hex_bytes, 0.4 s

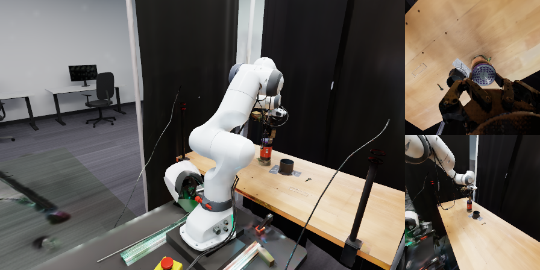R 405 534 1394, 0 100 0, -15 0 99, 66. Camera 696, 0 34 94, 100 0 0

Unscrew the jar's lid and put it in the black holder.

7F880382B800800800B54
